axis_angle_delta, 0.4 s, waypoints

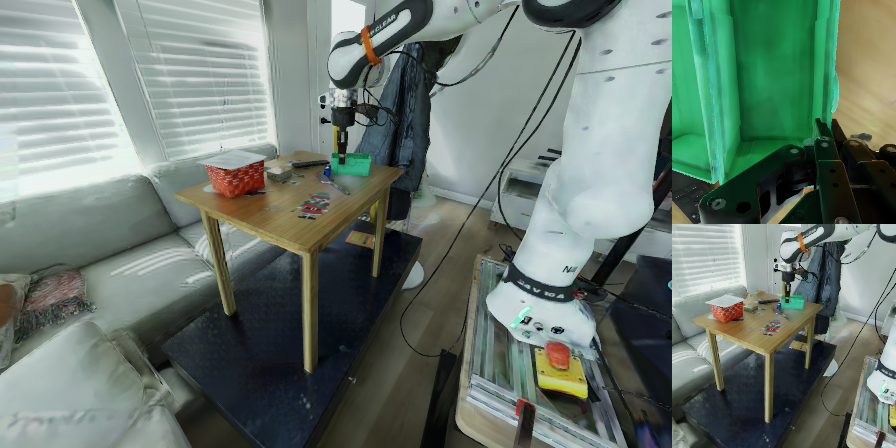R 593 -127 56, 0 1 -100, -49 87 0, 4. Camera 192 601 302, 43 -74 -52, -86 -51 1

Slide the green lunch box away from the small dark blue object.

position: 0.4 -0.3 0.2; rotation: -0.37 0.47 -0.81 0.5; gripper: 0.0
